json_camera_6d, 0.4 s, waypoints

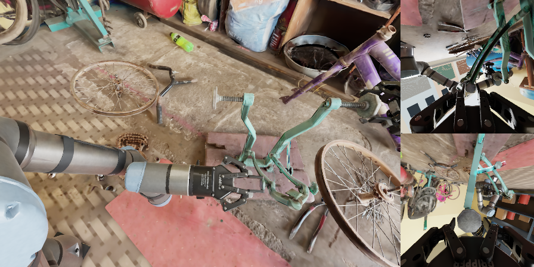R 420 -69 465, -100 -6 4, -7 91 -41, 76. L 143 126 459, 100 5 -4, 6 -94 32, 30. Camera 751, -1 -57 -82
{"right": {"position": [0.420, -0.069, 0.465], "rotation": [0.013, 0.407, 0.913, -0.068, 0.911, -0.406], "gripper": 0.076}, "left": {"position": [0.143, 0.126, 0.459], "rotation": [0.016, 0.326, 0.945, 0.063, -0.944, 0.324], "gripper": 0.030}}

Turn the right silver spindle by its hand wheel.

{"right": {"position": [0.420, -0.069, 0.465], "rotation": [0.013, 0.407, 0.913, -0.068, 0.912, -0.405], "gripper": 0.076}, "left": {"position": [0.143, 0.125, 0.458], "rotation": [-0.041, 0.939, 0.341, 0.053, -0.338, 0.940], "gripper": 0.010}}
